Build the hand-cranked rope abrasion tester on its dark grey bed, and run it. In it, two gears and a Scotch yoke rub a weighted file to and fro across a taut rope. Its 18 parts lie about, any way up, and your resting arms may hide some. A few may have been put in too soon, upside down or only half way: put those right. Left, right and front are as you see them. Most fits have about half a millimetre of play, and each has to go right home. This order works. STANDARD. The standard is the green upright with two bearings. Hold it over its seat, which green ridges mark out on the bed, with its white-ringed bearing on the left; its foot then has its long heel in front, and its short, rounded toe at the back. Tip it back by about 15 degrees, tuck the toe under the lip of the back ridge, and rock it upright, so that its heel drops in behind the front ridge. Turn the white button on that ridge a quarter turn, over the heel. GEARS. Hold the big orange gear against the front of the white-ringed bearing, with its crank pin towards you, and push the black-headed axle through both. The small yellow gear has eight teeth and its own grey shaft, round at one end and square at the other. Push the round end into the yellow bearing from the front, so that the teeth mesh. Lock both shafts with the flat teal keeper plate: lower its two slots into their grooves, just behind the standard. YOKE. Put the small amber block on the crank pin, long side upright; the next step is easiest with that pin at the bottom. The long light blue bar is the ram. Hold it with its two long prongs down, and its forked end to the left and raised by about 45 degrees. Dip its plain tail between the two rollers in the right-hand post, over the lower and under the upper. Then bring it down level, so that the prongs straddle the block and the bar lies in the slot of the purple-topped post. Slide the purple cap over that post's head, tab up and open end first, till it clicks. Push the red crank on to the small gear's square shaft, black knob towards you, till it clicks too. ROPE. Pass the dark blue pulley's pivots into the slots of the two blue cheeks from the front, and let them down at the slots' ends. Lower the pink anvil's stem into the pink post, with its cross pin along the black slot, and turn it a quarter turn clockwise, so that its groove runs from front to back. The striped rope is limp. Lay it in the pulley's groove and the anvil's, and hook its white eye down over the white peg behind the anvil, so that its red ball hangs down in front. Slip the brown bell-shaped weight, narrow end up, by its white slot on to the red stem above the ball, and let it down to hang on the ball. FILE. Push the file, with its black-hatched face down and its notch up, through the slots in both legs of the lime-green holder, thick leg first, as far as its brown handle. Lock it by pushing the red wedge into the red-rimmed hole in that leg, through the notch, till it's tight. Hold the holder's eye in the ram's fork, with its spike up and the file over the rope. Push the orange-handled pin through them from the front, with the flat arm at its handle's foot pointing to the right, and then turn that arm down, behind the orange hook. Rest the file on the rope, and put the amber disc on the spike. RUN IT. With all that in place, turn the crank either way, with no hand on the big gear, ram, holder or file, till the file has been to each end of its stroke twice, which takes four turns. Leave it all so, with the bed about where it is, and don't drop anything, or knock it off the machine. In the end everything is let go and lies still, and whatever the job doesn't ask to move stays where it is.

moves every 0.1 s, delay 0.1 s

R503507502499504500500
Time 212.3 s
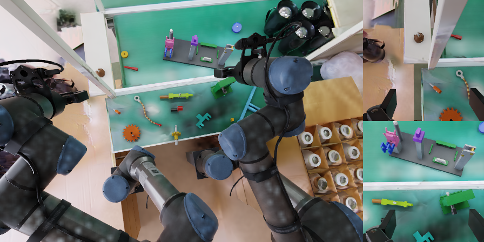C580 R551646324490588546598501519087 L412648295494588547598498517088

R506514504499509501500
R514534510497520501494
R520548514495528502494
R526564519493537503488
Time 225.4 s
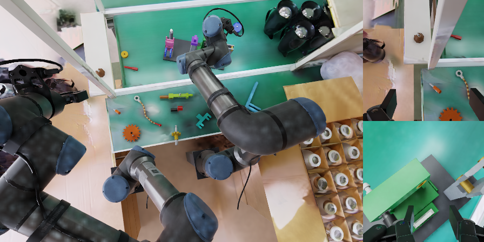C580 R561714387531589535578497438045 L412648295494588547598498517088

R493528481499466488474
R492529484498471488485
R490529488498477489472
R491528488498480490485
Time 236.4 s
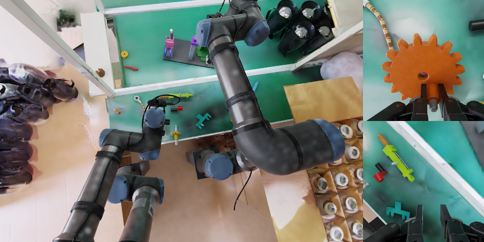C580 R540687355486594469547533582029 L486726289496599516599506491016

R456502503487475503505 L551483567527521506490
R472501502492484502506 L551482568526521506490
R481501502494489502500 L551482567527521506490
R492500500498496501500 L550483565526520506490
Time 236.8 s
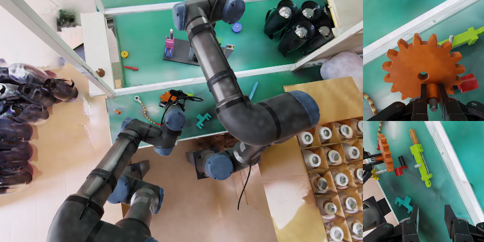C580 R528688356492589456525545586036 L504719314497587549593520470016

R496500500 L549483563525520506490
L541486554521516505490
L534488545517514504490
L522492529511509503490
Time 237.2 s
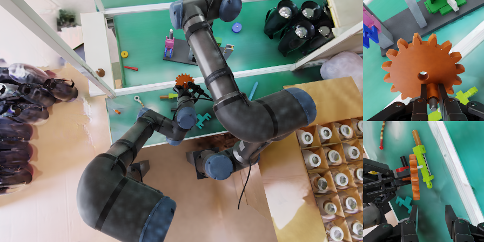C580 R527688356493589455524546586036 L519714334505570571583536458016

L516494520508506502490
L507497508504502500490
L503499504
hold
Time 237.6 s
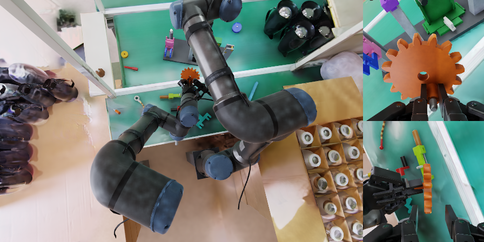C580 R527688356493589455524546586036 L523713339508565575581540457016

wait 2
R499507496
R498513493500499500500
R495526486
R494533482500499499500
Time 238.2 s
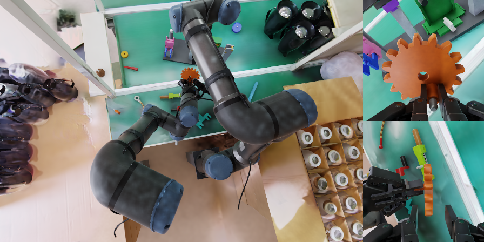C580 R526692354493589455523546586036 L523713339508565575581540457016

R495533481
R497526486
R499516492
R499511495
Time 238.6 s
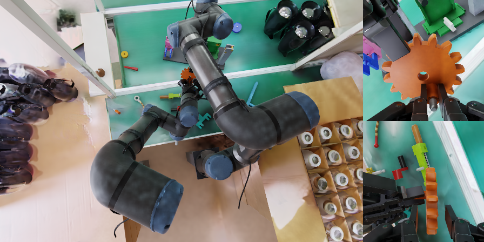C580 R525703348494589454523546586036 L523713339508565575581540457016

R499504498
R499502499
R499500501500500500464
R499500501500500500464
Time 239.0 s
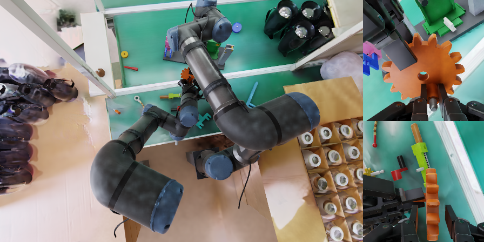C580 R525704347494589454523546586036 L523713339508565575581540457016

R500500501500500500464
R500501500500500500480
R500501500500500500485
R500501500500500500485
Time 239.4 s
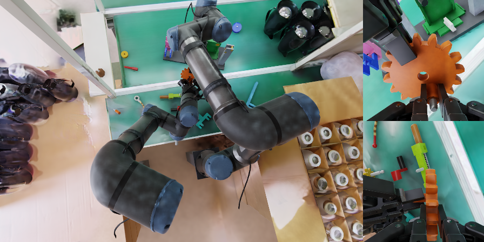C580 R525704347494589455523545586015 L523713339508565575581540457016

R500501500500500500485
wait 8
L500500500500500500514
L500500500500500500514
L500500500500500500514
L500501499499500501506
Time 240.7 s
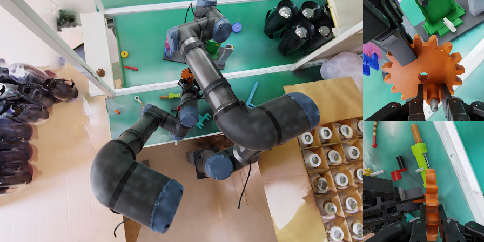C580 R525704347494589455523545586015 L523713339508565576581540457030

hold
hold
hold
hold
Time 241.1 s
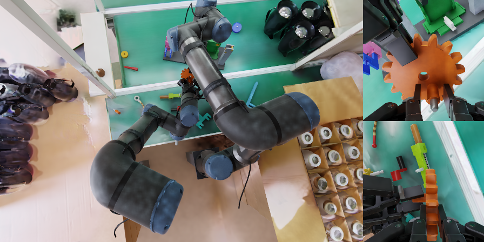C580 R525704348494589455523545586015 L523713339507566575580540457030

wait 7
R502501506
R504502513
R509500524
R512498530501499500490
R520482531506498500490
R525468527509498499490
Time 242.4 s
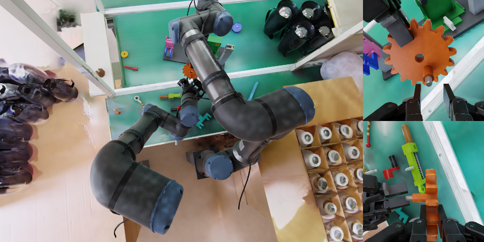C580 R528703357495590456523544587015 L523713339507566575580540457030

R533452527514497499490
R535446531516497499490
R536455539518496499490 L503500507501499497500
R533467545517496498490 L507500513501498494500
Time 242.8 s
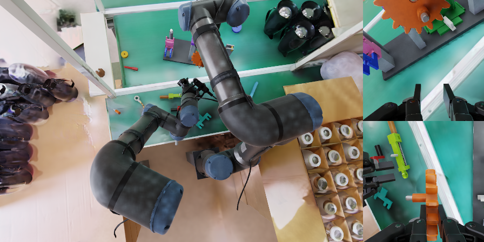C580 R540686368497596473520527594015 L523713339508566575581540457030

R529487552516496498490 L516501531502494487500
R525499556516496499490 L521503544502492483500
R520508550513497499490 L528504560503488477505
R516507543511497499490 L531504566504487475505
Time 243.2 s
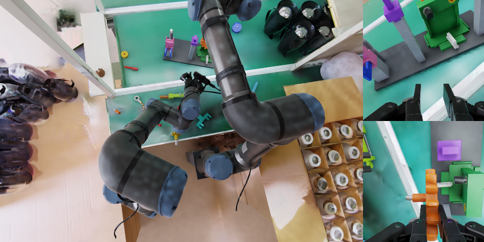C580 R549684388499600493515507599015 L530713353513561578591525465030

R511505528507498499490 L533504567504487474507
R508503520505499500490 L531505563503488475500
R504501508 L525504552502490479500
R502500504 L520504543502491483500
